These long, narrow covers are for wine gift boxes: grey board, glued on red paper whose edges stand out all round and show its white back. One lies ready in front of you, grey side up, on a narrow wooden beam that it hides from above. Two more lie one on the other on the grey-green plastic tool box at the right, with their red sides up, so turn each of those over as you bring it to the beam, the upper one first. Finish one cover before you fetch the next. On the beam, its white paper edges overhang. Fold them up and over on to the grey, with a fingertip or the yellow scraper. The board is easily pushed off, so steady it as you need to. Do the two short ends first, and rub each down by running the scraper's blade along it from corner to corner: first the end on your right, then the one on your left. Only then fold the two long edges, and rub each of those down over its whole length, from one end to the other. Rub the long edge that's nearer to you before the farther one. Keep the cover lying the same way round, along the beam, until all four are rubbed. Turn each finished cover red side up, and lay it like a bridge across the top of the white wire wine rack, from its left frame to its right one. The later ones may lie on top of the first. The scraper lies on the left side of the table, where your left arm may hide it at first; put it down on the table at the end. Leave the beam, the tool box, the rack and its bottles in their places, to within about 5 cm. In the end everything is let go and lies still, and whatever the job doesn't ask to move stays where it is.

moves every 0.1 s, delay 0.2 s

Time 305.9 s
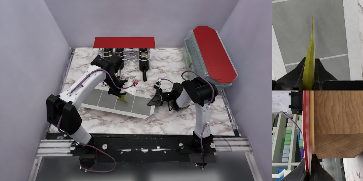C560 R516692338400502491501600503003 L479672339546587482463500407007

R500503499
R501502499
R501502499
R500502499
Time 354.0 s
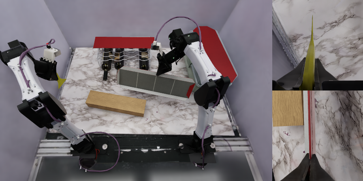C560 R526655366425565488521540589002 L390656361521587546592499460007

hold
hold
hold
R500498502
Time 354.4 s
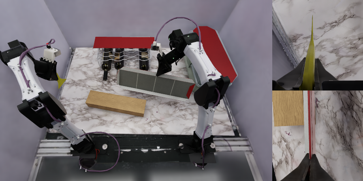C560 R526656366425565487521541589002 L390656361521587546592499460007

R500497501
R500497501
R501497500
R501498500
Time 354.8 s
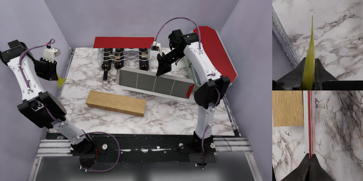C560 R526656366425565488521541589002 L390656361521587546592500460007

R501498500
R493498497
R485498494
R472497489
R461497486501499500498
R467497490
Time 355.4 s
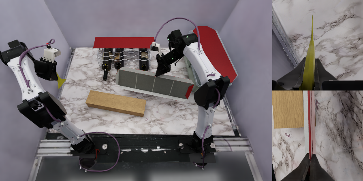C560 R523656364425565487520542589002 L390656361521587546592500460007

R466498492
R467500494502502498498
R473501497502503498498
R468500495503502498498
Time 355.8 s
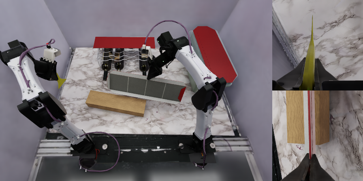C560 R511655359425564484517543589002 L390656361521587546592500460007

R465501495503503498498
R472501499503503498498
R467502498504503498498
R465503499504503498498
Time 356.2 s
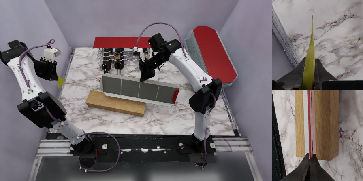C560 R500655354425564482516543589002 L390656361521587546592500460007

R469503503504504498498
R463503502504503499498
R459505504504504499498
R464509508504504498498
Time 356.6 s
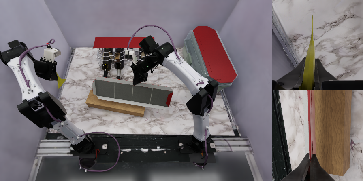C560 R492653349425564482515543589002 L390656361521587546592500460007

R461512505503504498498
R459512502503504498498
R467510507504504498498
R468511503505504499498
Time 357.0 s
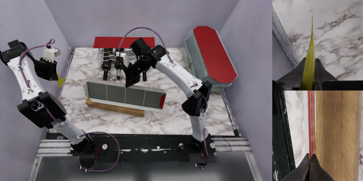C560 R482654346426564481515544589002 L390656361521587546592499460007

R470513501505504499498
R471516499504505499498
R469519495504504499498
R474524500504504499498
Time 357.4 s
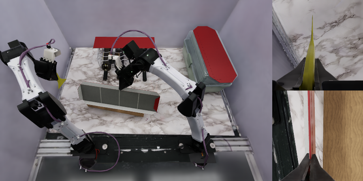C560 R474654342426564481515543589002 L390656361521587546592500460007

R480525506504504499498
R487526514505505500498
R491526519506505501498
R492525520506505501498
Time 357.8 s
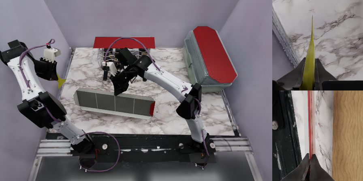C560 R469660337427565479515545588002 L390656361521587546592500460007

R493519521506504502498
R494510527506504504498
R495509531504504504498
R497512533500503504498
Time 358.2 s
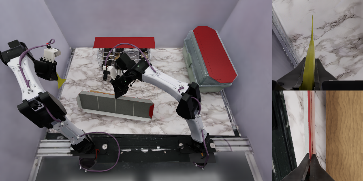C560 R468668338428566479517545588002 L390656361521587546592500460007

R499516535497503503498
R498520535494502504498
R497520531493501504498
R498520528492501503498
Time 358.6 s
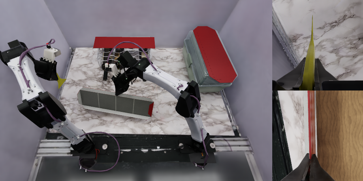C560 R469670344426563479517549585002 L390656361521587546592500460007

R498520528491501503498
R499521526490501503498
R500523525490501503498
R501524523489501503498
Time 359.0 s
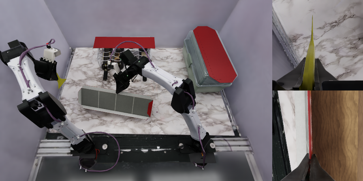C560 R469674349424558472516559579002 L390656361521587546592500460007

R501524522489501502498
R501525520490501502498
R501525519490501502498
R502525517490501502498
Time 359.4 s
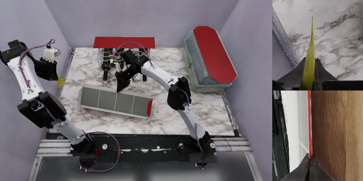C560 R469678353422553465514568572002 L390656361521587546592500460007

R502525516490501502498
R502526514491501501498
R502524513493501501498
R502521511495501501498
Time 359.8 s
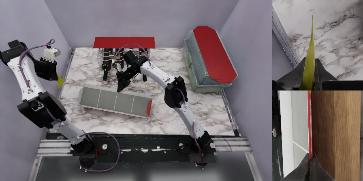C560 R470683355421547460513575565002 L390656361521587546592500460007

R502520511496501501498
R502520510496501500498
R502523511495501500498
R501524511495501500498
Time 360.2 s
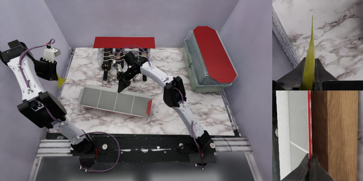C560 R470685356421544458512578561002 L390656361521587546592500460007

R502523511495501500498
R502519510497501500498
R502516509
R503514509
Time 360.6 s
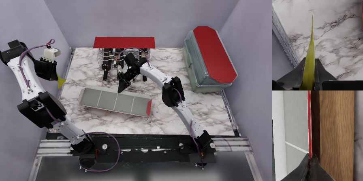C560 R469688357420542456511581557002 L390656361521587546592500460007

R502513508
R502513508
R502513509
R502513508
R503510507
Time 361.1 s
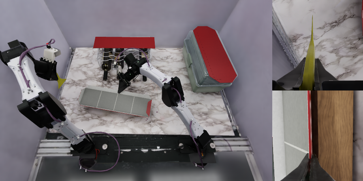C560 R469689357420541456511582557002 L390656361521587546592500460007

R502506503
R501502502
hold
hold
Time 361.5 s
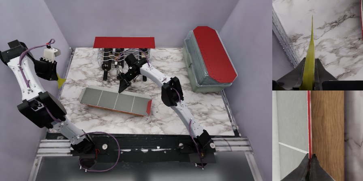C560 R470691359420541456511582556002 L390656361521587546592500460007

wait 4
R500501500501500499530 L506500499500503500494
R500501500501500499530 L512501498500506500494
R500501500501500499526 L526502494500513500494
R500502499 L538503490500519500494
R502501501501500500500 L551503487500525500494
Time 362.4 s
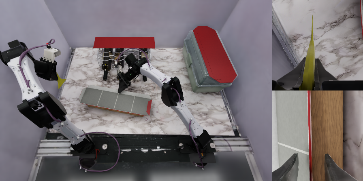C560 R470691359420541457511581557031 L391656361521587545591500459007

R503499504503501502500 L556498485502528500494
R503499504503501503500 L546495485503523500494
R509494507504502503500 L546497483502523499494
R513481511506503505500 L547499483501523498494
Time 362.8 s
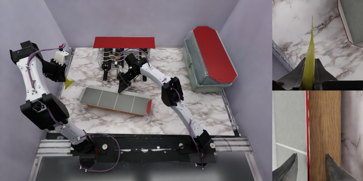C560 R471694359420542457512581557031 L404658360529587539580501439007

R514478511507503504500 L542501484500520497494
R519472513506505506500 L546501483499522497494
R521465512506506508500 L548501481499523497494
R517465509505505508500 L542501482499520497494
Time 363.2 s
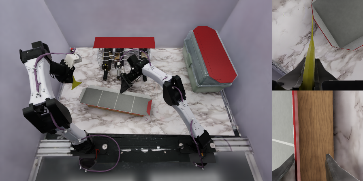C560 R474693361419541459512581558031 L414658358535587534568502426007

R522457508505507511506 L545501481499521497494
R526453505504508513506 L543500480500521497494
R526457498501507513500 L540501480499520497494
R528452499500509515500 L544501479499522497494
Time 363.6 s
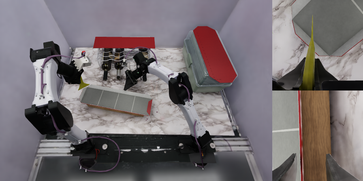C560 R482690363415540466515580558036 L425658356540587527553502415007

R530453498499510517500 L544501479499522497494
R529460494497508515500 L541502479498520497494
R531463494496510516506 L544502478498522497494
R531466494495511516506 L546502477498523497494
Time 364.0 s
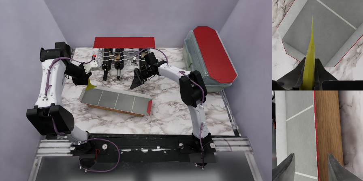C560 R493683362408532476515584553036 L437659354545587519534503406007

R526472490494508514505 L539502478498520497494
R527472492494509514500 L540502476497521497494
R528472492495510514500 L541502476497521497494
R525476489495508512500 L535502477497518497494
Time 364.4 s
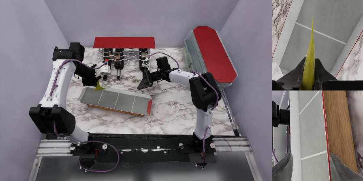C560 R502680361403522486514589543042 L448660351548587510515503401007

R529475489495509512507 L539502477497521497494
R530474490496509513507 L539504477496522498494
R527478487496507511505 L533504479496519498494
R530482485497507510500 L538504479496520498494
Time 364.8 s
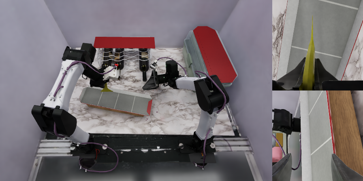C560 R511680359401513496511594532048 L459660348549587503497505400007

R532486483498506510500 L539504482496521498494
R529488482499504508500 L533502484496518498494
R529497483501503506500 L537502484498517498494
R527505483504502504500 L537502484499515498494
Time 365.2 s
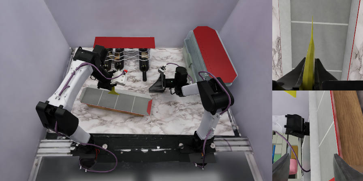C560 R521680355400506506507597522048 L471661344548587492477503403007

R523510482503500503500 L534500486499513498494
R518519484502500502500 L539501488501509498494
R512526487502500501500 L541503493503505498494
R507524488 L534502495503502498494
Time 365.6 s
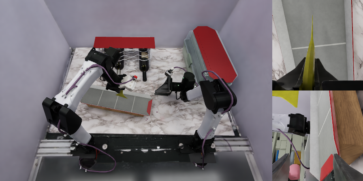C560 R529682353400503509505597524048 L481662341547587486464504407007

R504519491500501500500 L536504495505500499494
R502512495500502500500 L536506498505498499494
R501508495 L530507499505497500494
R498506497499503500500 L534509497505498500494
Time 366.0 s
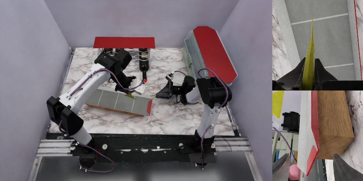C560 R530689352400503509505597522048 L493661340549586489461511409007

R494504498498504500500 L535512498505497501494
R494502499498503500500 L529513499504497502494
R488501500497503500500 L533513498504497502494
R482501499497502500500 L535512500506497501494
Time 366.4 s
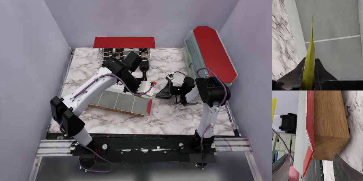C560 R530691353401504511506597522048 L504662338551586494460518410007

R481501499 L530509501506497500494
R481500501 L533506500507498499494
R483499504 L530503503507497499494
R483497505 L530503503507497499494
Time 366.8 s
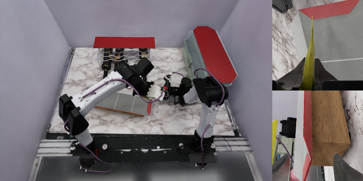C560 R525692352401505511507598518048 L514665337551586498460521411007

R485497503 L526501503506497499494
R486498502 L521501503505497499494
R486499502 L517500504505497498494
R486499502 L516500504505498498494
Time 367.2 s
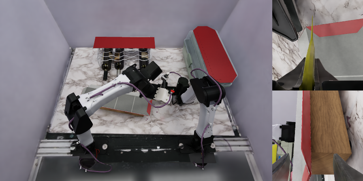C560 R522692353401505512507598518048 L521667336550586502461524411007

R487499502502501501500 L515501502505499498494
R488498502 L514502502504499499494
R491497501 L511501502503499499494
R491498499502499502495 L508503502
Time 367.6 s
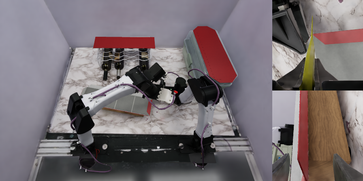C560 R519693354401505512507598518048 L525667337551586505462528412007

R490498497502498502495 L507503502
R490499496502497501495 L506503501503499499494
R491498495 L506503500
R494496497 L504504499
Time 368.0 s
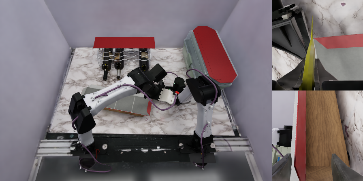C560 R517694354401505511507598518044 L526668337552585506463529412007

R496497498 L502504499
R497497498 L501505499
R497497498 L500505499
R497497498 L500505499
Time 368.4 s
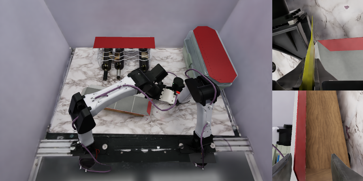C560 R516694354401505510507598519044 L527668337553585507463530412007

R497497498 L500505498
R497497498 L499505498
R498497499 L499504499
R500497500
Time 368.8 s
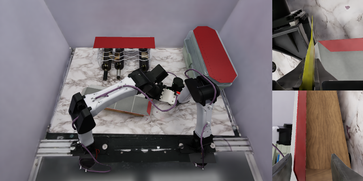C560 R515694353401505509506598519044 L527669337552585507463530412007

R500498500
R501498500
R501498500
hold
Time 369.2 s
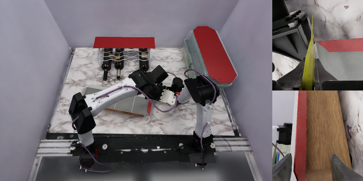C560 R515693353401505509506598520044 L527669337552585508463530412007

hold
hold
hold
R501498500499501500478
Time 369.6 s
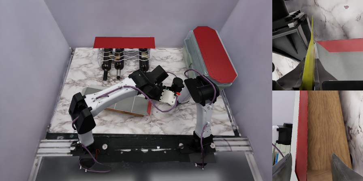C560 R515693353401504509506598521044 L527669337552585508463530412007

R501496499499501500478
R500496499499501500462 L501506500
R500496499500500500477 L503512501
R500498500500500500486 L503516501
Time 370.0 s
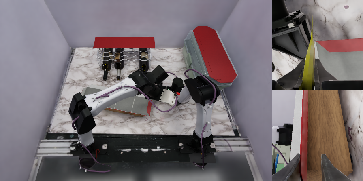C560 R515693353401504510506598520013 L527669337552585508463530412007

R501504499 L503515501
R501504499 L504515502
R501504499 L504515502
R500504499 L503515501500500500494
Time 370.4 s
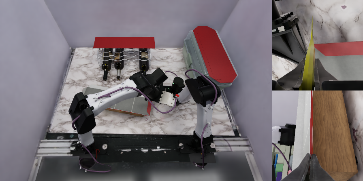C560 R515691354401503510505597522002 L527675337551586507463529412007

R500504499 L501516499499500501494
R500504499 L500515498498500502494
R500503499 L498517495496500504494
R500503499 L497517490495500504494
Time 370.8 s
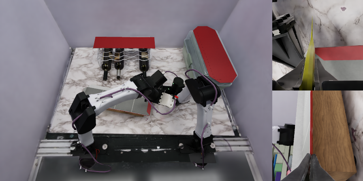C560 R515691354401503510506597522002 L527677337551585507463530412007

R500503499 L497516485495501504494
R500503499 L494516474495501504494
R500503499 L492516463494501504494
R500503499 L490515454493501504494
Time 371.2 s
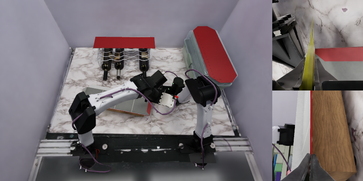C560 R515691354401503510506597522002 L527677337552585509463531412007

R500502499 L487515447491501505494
R500502499 L484514445490500505494
R500502499 L481513446490499506494
R500502499 L479513447490499507494
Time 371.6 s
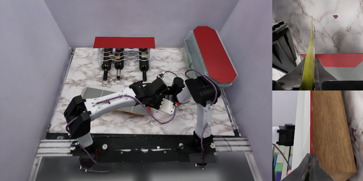C560 R515691354401503510506597522002 L528678328554583510462535414007

R500502499 L478513448490498507494
R500502499 L478514454491498508494
R500502499 L478514460491497508494
R500502499 L480514468491497508494
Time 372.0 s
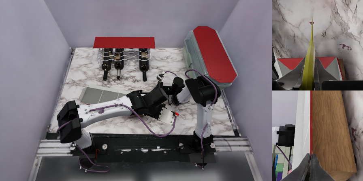C560 R515692354401504510506598521002 L526678316555583508461534414007

R500502499 L480513473492497508494
R500502499 L481512477492498507494
R500502499 L482510480493498507494
L484498485495498505494
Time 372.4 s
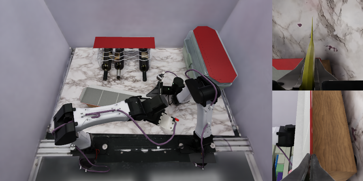C560 R515692354401504510506598521002 L525678311555583509462534414007

L486487489498498504494
L486481490498499504494
L487474492498499503494
L479467497497497502494
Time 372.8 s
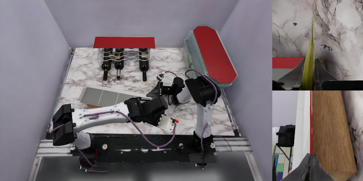C560 R515692354401504510506598521002 L524677310553584509463532413007

L472462501497495500494
L462465507496492498494
L455470511496490497494
L455477513495489496494
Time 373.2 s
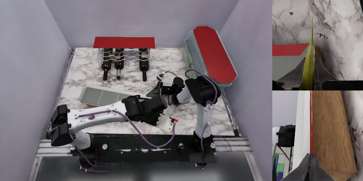C560 R515692354401504510506598521002 L518672310550586509465529411007

L453488511494489498494
L452497508493490499494
L452499509493490499494
L452498508493490498494
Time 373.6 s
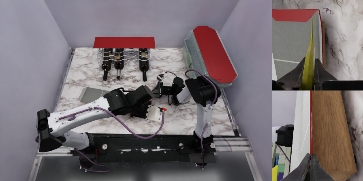C560 R515692354401504510506598520002 L505666316552585514478528407007

L453496508494491497494
L454496508494492497494
L454497507494493498494
L455498507494494498494
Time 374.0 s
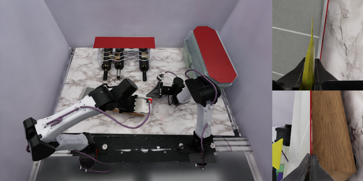C560 R515692354401504510506598521002 L490666322551584517494524403007

L456499506494495498494
L456499505494496498494
L457499504495496497494
L459499503495497497494
